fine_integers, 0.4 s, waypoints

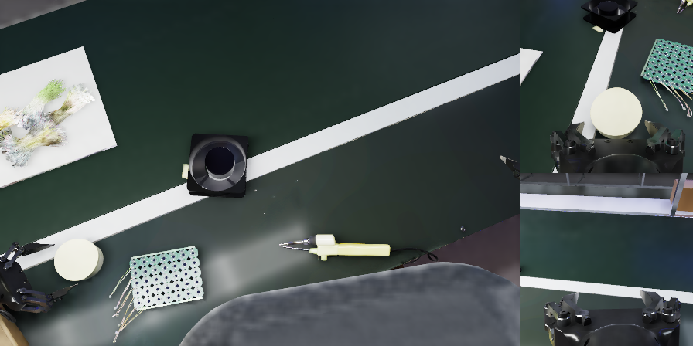R 299 -446 246, 75 31 -59, 38 -92 0, 88. L 266 343 40, 28 -58 -77, -90 -43 0, 88. Camera 110 1 954, 28 -5 -96, -16 -99 0
29879,-44574,24550,-25991,-5102,-13244,8780,26605,34268,3994,22460,-14128,8214,8780

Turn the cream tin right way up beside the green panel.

29879,-44574,24550,-25991,-5102,-13244,8780,27386,32034,2015,22420,-14110,8180,8780
